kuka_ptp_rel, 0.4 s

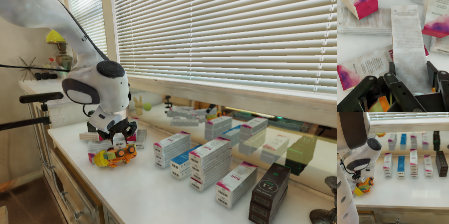R joints 8 9 8 -139 69 156 68, 514 176 74, 23 49 -84, 91 -41 1, 46. Camera 215 -469 388, 63 72 -28, 75 -66 -2

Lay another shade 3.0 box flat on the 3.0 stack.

PTP_REL {A1 0.18, A2 -7.50, A3 -2.06, A4 -2.01, A5 -17.03, A6 -3.41, A7 14.59}
GRIP(6.5)
